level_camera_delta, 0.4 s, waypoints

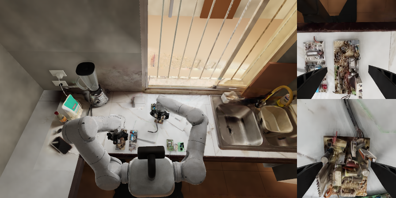R 108 1214 615, 1 100 0, -97 0 23, 89. L -213 1139 385, 0 100 -6, -100 0 3, 89. Camera 1229, 1 83 55, 100 -1 0

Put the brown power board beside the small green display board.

R500505500500500500501 L500500500500500500501
